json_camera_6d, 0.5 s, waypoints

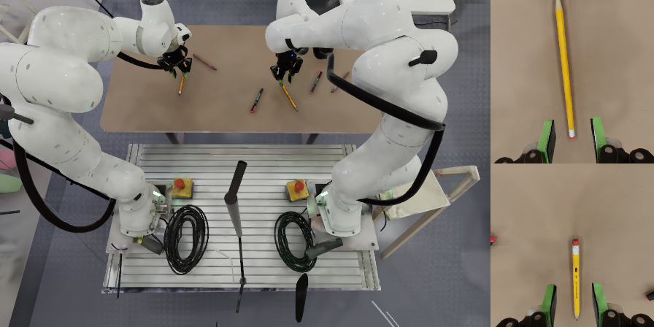R 174 -351 1106, 8 57 82, 91 -37 17, 34. L -280 -379 1104, 0 36 93, 100 5 -2, 34. Camera 960, 0 -36 -93
{"right": {"position": [0.174, -0.351, 1.106], "rotation": [-0.399, -0.732, 0.552, 0.913, -0.372, 0.167], "gripper": 0.034}, "left": {"position": [-0.280, -0.379, 1.104], "rotation": [0.058, -0.933, 0.354, 0.998, 0.053, -0.024], "gripper": 0.034}}

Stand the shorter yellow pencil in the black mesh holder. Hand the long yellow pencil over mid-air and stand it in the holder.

{"right": {"position": [0.178, -0.333, 1.145], "rotation": [-0.395, -0.729, 0.559, 0.913, -0.378, 0.151], "gripper": 0.034}, "left": {"position": [-0.283, -0.379, 1.105], "rotation": [0.059, -0.934, 0.351, 0.998, 0.056, -0.019], "gripper": 0.034}}
